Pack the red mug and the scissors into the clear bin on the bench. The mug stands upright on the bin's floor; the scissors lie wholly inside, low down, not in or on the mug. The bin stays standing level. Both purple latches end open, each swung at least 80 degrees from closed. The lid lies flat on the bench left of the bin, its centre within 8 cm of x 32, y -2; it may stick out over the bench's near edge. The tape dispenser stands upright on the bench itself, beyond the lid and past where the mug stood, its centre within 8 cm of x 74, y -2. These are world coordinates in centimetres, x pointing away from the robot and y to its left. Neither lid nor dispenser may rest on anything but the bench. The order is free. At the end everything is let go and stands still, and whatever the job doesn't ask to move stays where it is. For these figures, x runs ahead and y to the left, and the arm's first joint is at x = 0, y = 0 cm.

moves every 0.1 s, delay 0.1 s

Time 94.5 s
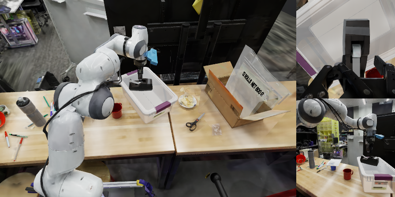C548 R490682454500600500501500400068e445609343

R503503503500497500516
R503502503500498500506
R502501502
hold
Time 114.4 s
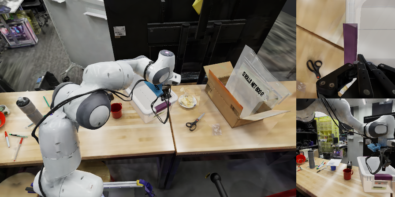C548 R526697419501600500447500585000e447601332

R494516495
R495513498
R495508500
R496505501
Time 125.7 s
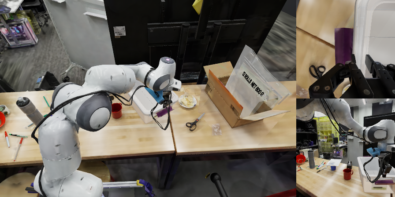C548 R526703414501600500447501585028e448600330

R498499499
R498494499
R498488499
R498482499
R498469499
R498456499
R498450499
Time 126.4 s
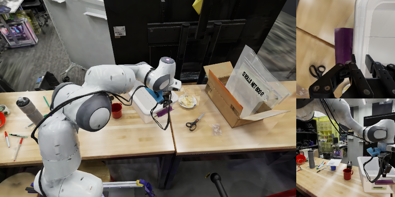C548 R526702414501600500447500585028e448600329

R498448498
R499458496
R500472493497499501482
R500483491496499500491
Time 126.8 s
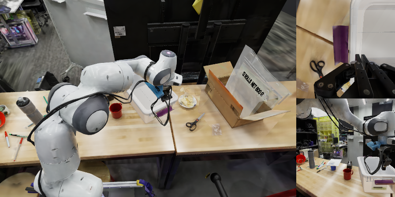C548 R526692416500600504448497585005e447598326

R500500500500500500500
R500500500
hold
R500497500
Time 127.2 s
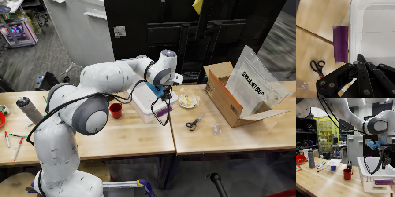C548 R526692415500600504448497586000e447597326

R500495500
R500495500
R500495500
R501499499498499500540
R501502498497498500540
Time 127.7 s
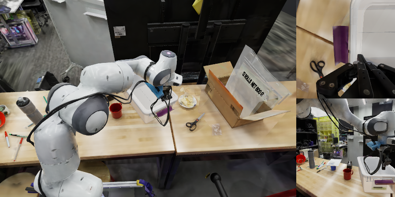C548 R526693415500600504449497586002e447597326

R501508497496498500540
R501514497495497500533
R501522497495497500523
R502527497496498500513
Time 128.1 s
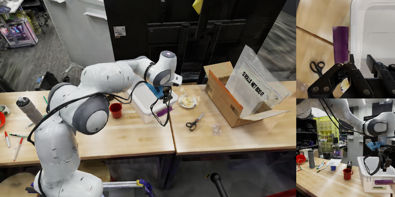C548 R525694415500600503448497586038e447598327

R503525497497498500500
R504521498
R503517499
R501514499
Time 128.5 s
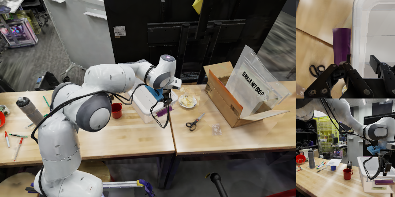C548 R526701415500600500448500586046e448600330

R501509500
R500506499
R500504499
R500503499
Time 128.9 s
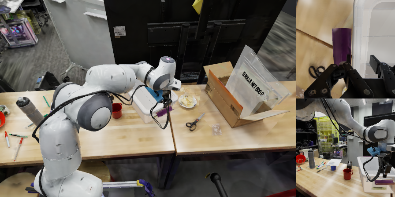C548 R526703415500600500449500586046e448600331

R500503499
R500503499
R500503499
hold
hold
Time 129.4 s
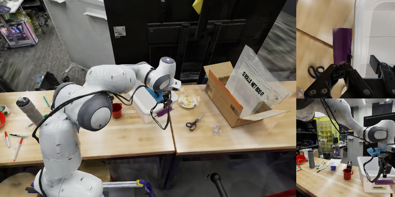C548 R526704415500600500447500585046e448600331

hold
hold
hold
R500501500
R501502500
R501502500
R501502500
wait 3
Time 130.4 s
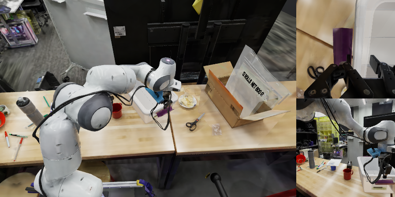C548 R526704414500600500447500585046e448601331

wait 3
R500500501500500500460
R500500501500500500460
R500500500500500500460
R500500499499500500468
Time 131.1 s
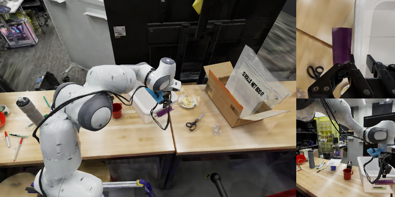C548 R526704415500600500447499585030e448601331

R500501498499500500472
R500501498499500500472
R500501498499500500472
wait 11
R500496499
R500492499
R500488499
R500483499
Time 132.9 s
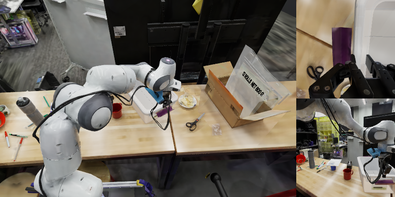C548 R526704415500600500447500585028e449601331

R500476499
R501468500
R500460501
R499453503
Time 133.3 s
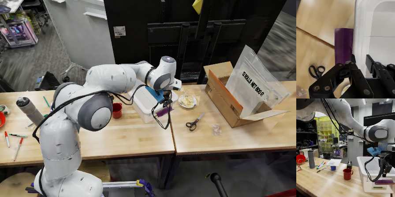C548 R526702414499600498446501584028e449600330

R499453504
R498456505503501499490
R498465504503501499490
R498474504503502499490
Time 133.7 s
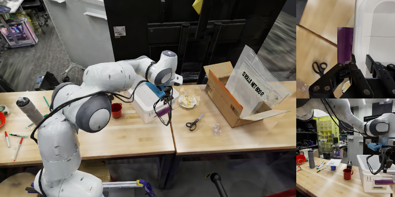C548 R526694414499600497445502584028e448599329

R498480504503502500490
R498482505503502500490
R498482505503502500490
R498482505503502500490
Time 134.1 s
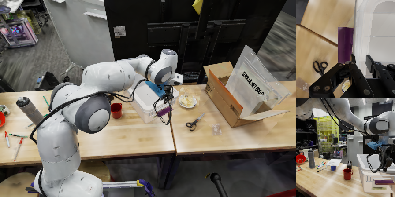C548 R526693413500600497445502584028e448599328

R498483504503502500490
R498487503
R497493502
R498499501
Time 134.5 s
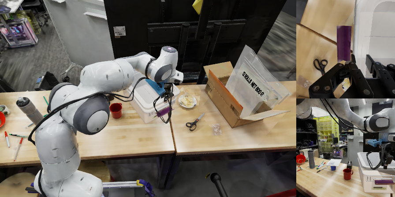C548 R526688414500600500447500585028e448598327

R498503501
R498504501
R499504501
R499504501
R500504501
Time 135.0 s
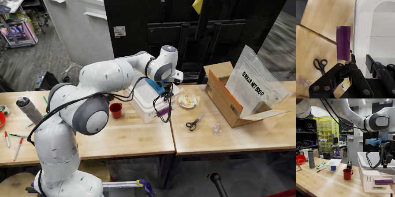C548 R526688414500600500447500585028e447598326

R500503501
R501503501
R501502502
hold
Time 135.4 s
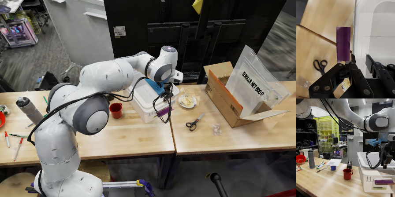C548 R526688414499600500447500585028e447598326

hold
R501499501
R501499501
R501499501
R501499501
R501499501
R501499501
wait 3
